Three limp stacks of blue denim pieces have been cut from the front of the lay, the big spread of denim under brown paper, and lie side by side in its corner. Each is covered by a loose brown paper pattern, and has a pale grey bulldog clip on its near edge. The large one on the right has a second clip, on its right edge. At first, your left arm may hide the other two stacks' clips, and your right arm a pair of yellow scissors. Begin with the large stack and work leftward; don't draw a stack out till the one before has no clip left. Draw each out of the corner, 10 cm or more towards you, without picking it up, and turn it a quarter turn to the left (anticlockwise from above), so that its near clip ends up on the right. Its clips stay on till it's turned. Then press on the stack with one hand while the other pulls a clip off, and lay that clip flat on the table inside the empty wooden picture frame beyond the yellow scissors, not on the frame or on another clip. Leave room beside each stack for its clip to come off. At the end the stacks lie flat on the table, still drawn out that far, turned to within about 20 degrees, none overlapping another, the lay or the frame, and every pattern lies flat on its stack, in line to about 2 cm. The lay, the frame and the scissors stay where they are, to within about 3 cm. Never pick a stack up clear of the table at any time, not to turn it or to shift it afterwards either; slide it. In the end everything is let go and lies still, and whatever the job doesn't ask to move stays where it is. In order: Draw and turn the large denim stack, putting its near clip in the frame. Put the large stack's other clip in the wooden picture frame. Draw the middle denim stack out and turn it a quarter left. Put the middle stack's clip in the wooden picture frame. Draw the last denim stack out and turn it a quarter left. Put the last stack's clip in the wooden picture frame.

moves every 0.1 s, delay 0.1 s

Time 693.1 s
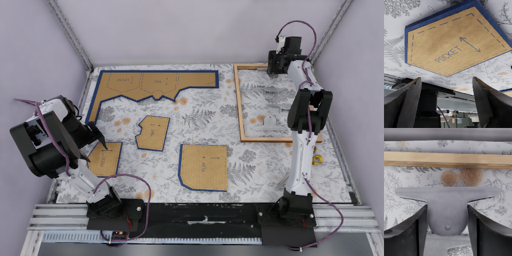C561 R599704437499570572600500501051 L408705331514598487574498567070

R507517505503504500490
R507512506504504499490
R507507505503504499490
R507504504503504500490
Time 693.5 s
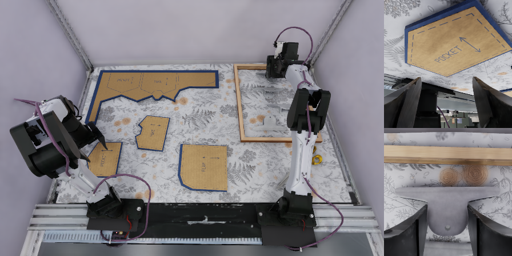C561 R599710437499570572600500501051 L408705331514598487574498567070

R507500504503504500490
R507500503502504500490
R506501502502504500490
R506501501501504500490
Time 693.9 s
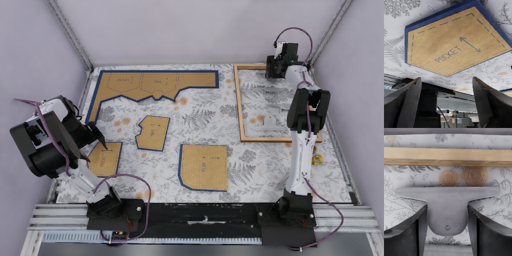C561 R599710438499569573600500501051 L408705331514598487574498567070

R506502501501504499490
R505500501
R504500500
R503500500
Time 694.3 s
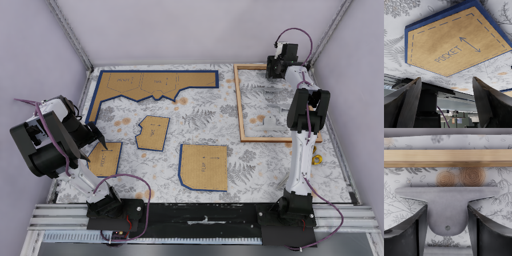C561 R600711438501568573600500498051 L408705331514598487574498567070

hold
R501498500
R500498500
R500498500
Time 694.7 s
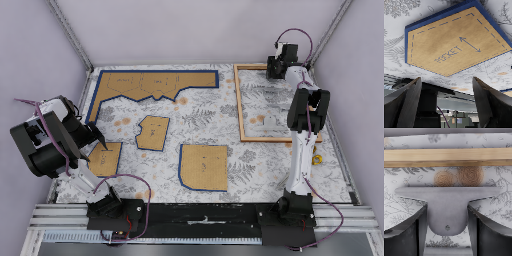C561 R601711438503568573600499497051 L408705331514598487574498567070

R500498500
R500498500
hold
R500498500
hold
R499498500500499500538
R499498500500499500538
R499498500500499500535
hold
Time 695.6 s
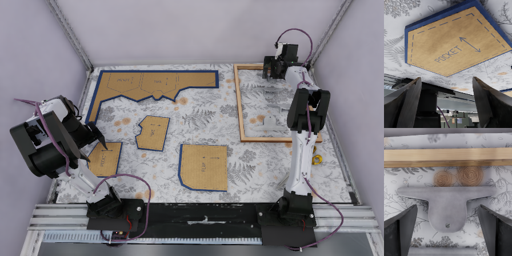C561 R601711438503568573600499497086 L408705331514598487574498567070

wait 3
R500492499
R500486498
R500468495
R499450494
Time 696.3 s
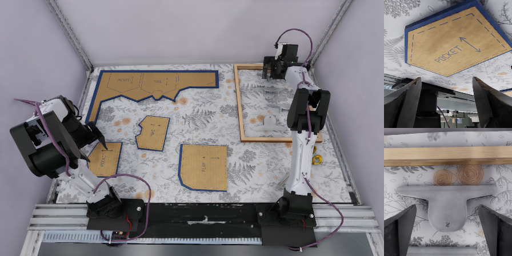C561 R601712438503569572600500497087 L408705331514598487574498567070

R499431488
R498414483504500500500
R498413475505500500500
R498422470505500500500
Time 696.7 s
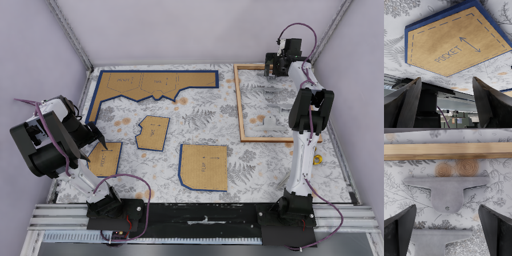C561 R601701434503570571600499497087 L408705331514598487574498567070

R497449470
R497474474
R496493484
R496501489497499501500
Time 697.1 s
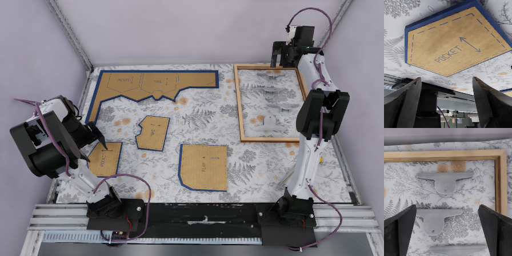C561 R601683429504566575600499496087 L408705331514598487574498567070

R496499492
R497496494
R497495494
R497495495
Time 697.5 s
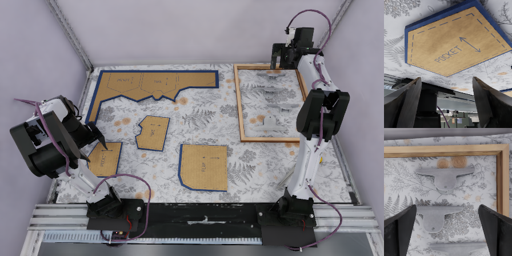C561 R601685427504568573600499496087 L408705331514598487574498567070

R497493496
R497491497
R497490499
R498493500
